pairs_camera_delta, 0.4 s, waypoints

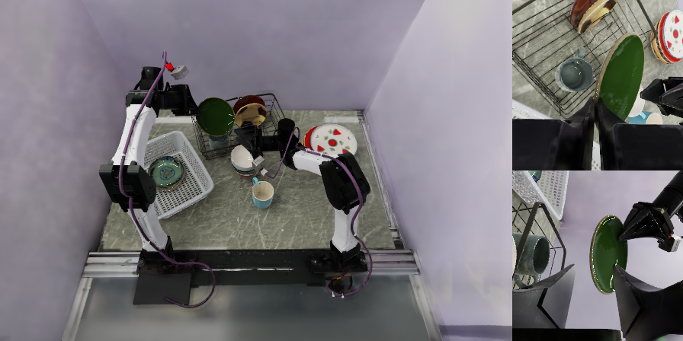R -67 -125 931, -100 3 4, -5 -44 -90, 48. L -210 -216 916, 56 -22 80, 83 9 -56, 5. Camera 969, 1 -51 -86

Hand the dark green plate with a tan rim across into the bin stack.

R: position x=-30 y=-25 z=+20 rotation rx=-1.8 ry=+1.1 rz=-0.4 | L: position x=+0 y=-1 z=+0 rotation rx=+0.2 ry=+0.0 rz=+0.0 grip=-5
